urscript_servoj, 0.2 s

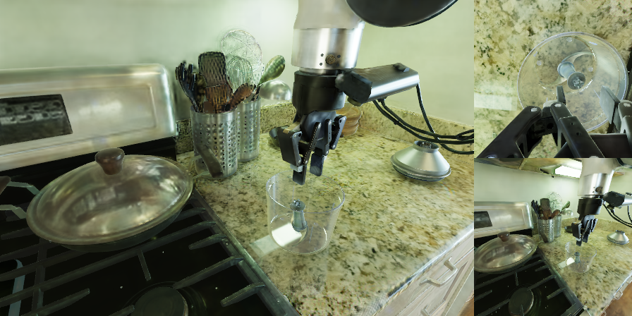R joints 7 5 17 -132 -2 137 16, 472 219 143, -1 1 -100, -17 99 1, 41. Camera 198 500 363, 79 -42 -45, -47 -88 -1
servoj([0.1293, 0.0916, 0.3034, -2.2954, -0.0277, 2.3860, 0.2729])
rq_move(136)

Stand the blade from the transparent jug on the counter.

servoj([0.1417, 0.1276, 0.3044, -2.2656, -0.0657, 2.4010, 0.3047])
rq_move(137)
